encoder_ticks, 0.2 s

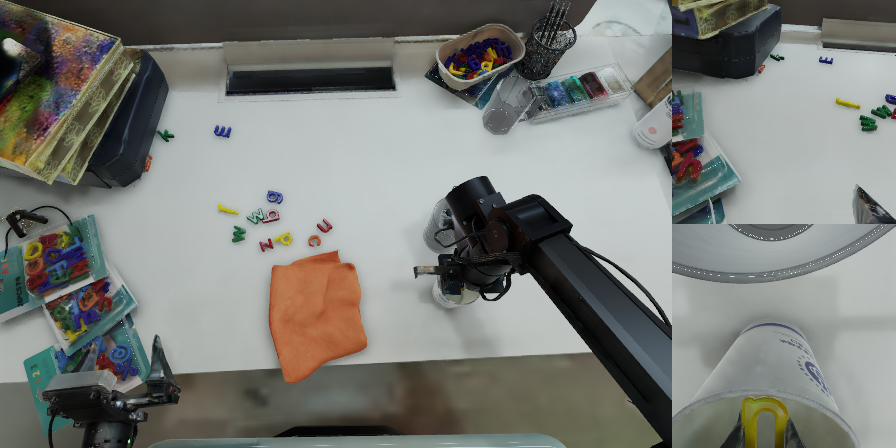R joints 18 102 81 -68 0 20, 312 -200 77, -1 0 -100, -4 -100 0, 19. L joints 3 3 1 -8 -1 -1, 241 306 117, 98 3 -20, 3 -100 3, 88. Camera 158 11 755, 37 -3 -93, -6 -100 0
2258,3208,2973,1272,2048,2274,19,2082,2086,2059,1961,2038,2038,88

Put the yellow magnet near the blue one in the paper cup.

2258,3214,2961,1293,2046,2274,14,2082,2086,2059,1961,2038,2038,88
